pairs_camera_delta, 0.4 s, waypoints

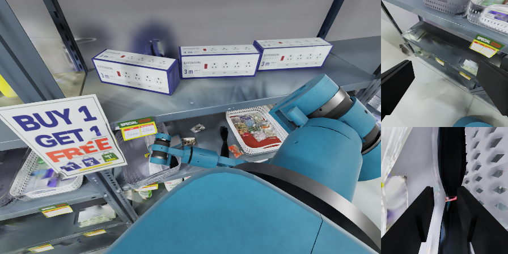R -120 117 918, -9 27 96, 91 -37 19, 25. L -562 429 498, -58 6 81, 67 -54 52, 72. Base. Head -49 46. Camera 772, 0 -69 -72

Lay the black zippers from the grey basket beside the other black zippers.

R: position x=+2 y=+2 z=-1 rotation rx=+0.8 ry=+2.3 rz=-1.9 grip=-7 | L: position x=+0 y=+0 z=+0 rotation rx=+0.2 ry=+0.0 rz=+0.0 | base forward=+0 left=+0 turn_left=+0.0 | head pan=+0.1 tilt=+0.0
